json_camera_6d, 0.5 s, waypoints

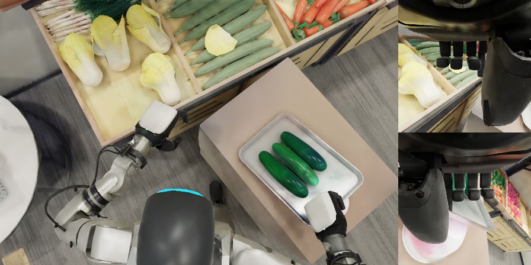R 380 232 918, 29 14 95, -54 -80 28, 4, tips -53 93 172, -59 112 174, -53 90 120, -71 98 115, -89 105 108. L -51 -7 924, 63 8 77, -33 93 16, 45, tips -27 -72 187, -29 -134 195, -30 -90 129, -51 -94 125, -70 -100 123. Camera 1346, 0 -20 -98
{"right": {"position": [0.380, 0.232, 0.918], "rotation": [-0.793, 0.590, 0.153, -0.536, -0.795, 0.283], "gripper": 0.004, "thumb": [-0.053, 0.093, 0.172], "index": [-0.059, 0.112, 0.174], "middle": [-0.053, 0.090, 0.120], "ring": [-0.071, 0.098, 0.115], "little": [-0.089, 0.105, 0.108]}, "left": {"position": [-0.051, -0.007, 0.924], "rotation": [0.707, 0.356, -0.610, -0.327, 0.931, 0.165], "gripper": 0.045, "thumb": [-0.027, -0.072, 0.187], "index": [-0.029, -0.134, 0.195], "middle": [-0.030, -0.090, 0.129], "ring": [-0.051, -0.094, 0.125], "little": [-0.070, -0.100, 0.123]}}

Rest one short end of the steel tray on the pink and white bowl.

{"right": {"position": [0.381, 0.231, 0.917], "rotation": [-0.793, 0.590, 0.154, -0.536, -0.795, 0.283], "gripper": 0.012, "thumb": [-0.054, 0.093, 0.172], "index": [-0.060, 0.114, 0.176], "middle": [-0.053, 0.090, 0.120], "ring": [-0.071, 0.098, 0.115], "little": [-0.089, 0.105, 0.108]}, "left": {"position": [-0.051, -0.007, 0.924], "rotation": [0.707, 0.358, -0.610, -0.327, 0.930, 0.166], "gripper": 0.051, "thumb": [-0.027, -0.072, 0.187], "index": [-0.029, -0.133, 0.195], "middle": [-0.030, -0.090, 0.129], "ring": [-0.051, -0.094, 0.125], "little": [-0.070, -0.100, 0.123]}}
